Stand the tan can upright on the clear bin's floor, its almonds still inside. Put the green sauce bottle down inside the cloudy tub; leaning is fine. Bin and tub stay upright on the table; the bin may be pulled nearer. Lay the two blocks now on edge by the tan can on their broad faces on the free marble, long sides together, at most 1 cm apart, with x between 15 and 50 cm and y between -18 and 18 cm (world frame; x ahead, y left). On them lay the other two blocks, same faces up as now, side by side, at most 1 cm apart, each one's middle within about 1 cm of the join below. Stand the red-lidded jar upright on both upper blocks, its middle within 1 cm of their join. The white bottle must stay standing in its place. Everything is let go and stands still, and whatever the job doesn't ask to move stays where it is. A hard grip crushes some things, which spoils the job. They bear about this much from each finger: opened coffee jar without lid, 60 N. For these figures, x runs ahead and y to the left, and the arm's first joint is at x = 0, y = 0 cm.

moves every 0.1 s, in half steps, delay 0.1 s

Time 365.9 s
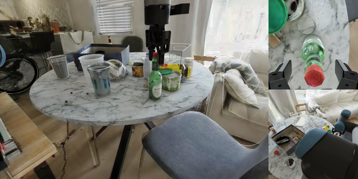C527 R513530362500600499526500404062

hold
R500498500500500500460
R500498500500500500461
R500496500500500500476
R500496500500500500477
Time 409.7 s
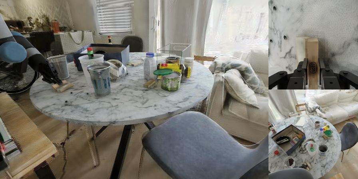C527 R401561397565571472436571529014

R499496503500500500512
R495498504
R490498507
R482496510
R481496510
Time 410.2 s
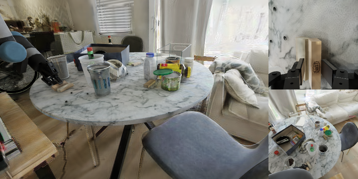C527 R401561397564571471435571529026

R477496512
R484496509
R492498506
R504498500
R516498496
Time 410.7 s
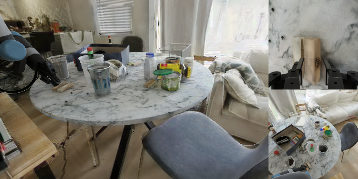C527 R398561398564571471436571529026

R523498492
R526498489
R524500490
R520500491
R514500492
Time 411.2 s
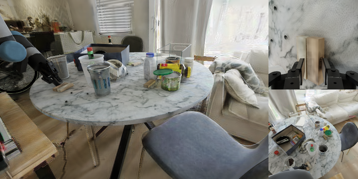C527 R401561397565571472436571529026

R508500494
R503500497
hold
hold
hold
